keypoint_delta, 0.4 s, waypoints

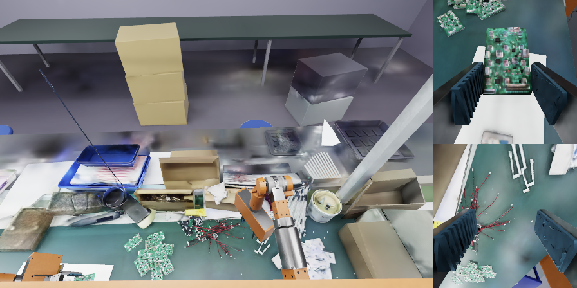R 123 784 309, 0 100 0, 50 0 -86, 58. L -505 871 146, 65 75 11, 16 0 -99, 43. Base. Camera 954, 0 73 69, 100 0 0

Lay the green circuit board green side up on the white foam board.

R500500500498500504502500496 L475554496493500544506500459 B500500500
